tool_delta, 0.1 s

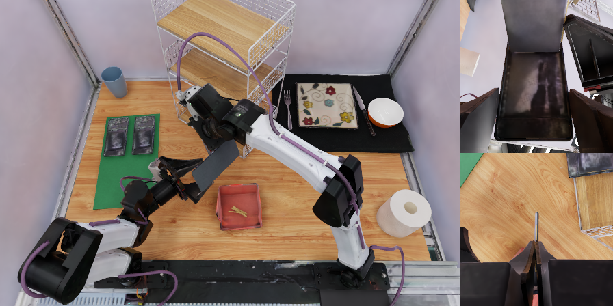R -78 752 483, -42 78 46, 73 -1 68, 1. L -90 778 399, 75 0 66, -29 -90 33, 75. Camera 971, -2 86 51, 100 2 0

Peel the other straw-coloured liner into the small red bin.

R525501492506508494499 L503493499503501499460
